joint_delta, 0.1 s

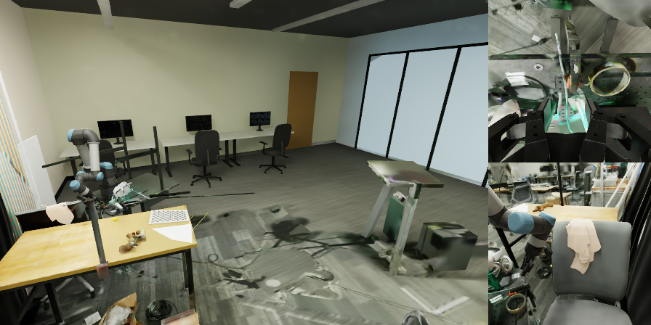R joints -314 -110 -138 -52 110 38, 222 158 -32, -56 -9 -82, 6 -100 7, 44. Camera 1218 2457 1076, -80 -50 -33, -53 85 0

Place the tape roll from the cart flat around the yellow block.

R407432395643449358501
